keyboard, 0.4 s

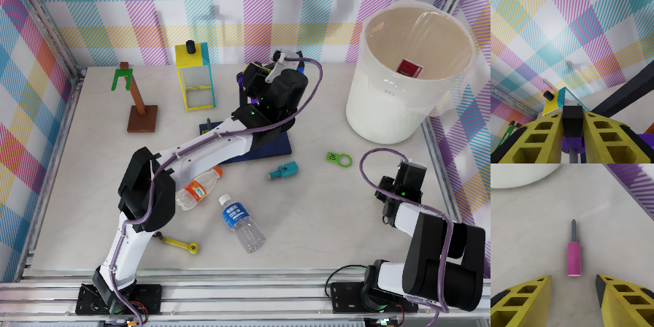R 404 922 450, 30 74 60, 89 1 -46, 43. L 20 653 639, -26 16 95, 81 57 13, 18. Camera 948, -1 87 50, 100 1 0

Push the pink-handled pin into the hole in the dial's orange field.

R> d3 f7 w5 L> x18
